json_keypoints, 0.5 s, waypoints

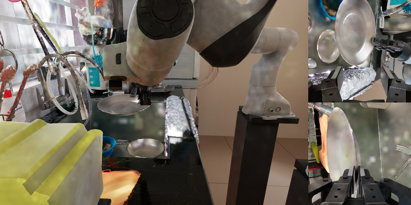R 575 -88 88, 18 84 -51, -9 -51 -86, 6. L 508 162 172, 21 -85 -48, 9 -48 87, 50. Camera 432 704 296, 7 -95 -29, -100 -7 0
{"right": {"points": [553.4, -189.0, 149.2, 575.9, -81.7, 98.7, 573.5, -94.8, 76.5]}, "left": {"points": [482.6, 263.9, 230.3, 511.1, 145.4, 202.7, 505.2, 178.7, 141.7]}}

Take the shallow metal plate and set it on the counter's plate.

{"right": {"points": [526.6, -194.2, 183.1, 545.4, -87.5, 130.5, 543.5, -97.6, 113.2]}, "left": {"points": [489.7, 261.1, 223.7, 520.2, 142.9, 197.1, 512.3, 175.4, 135.6]}}
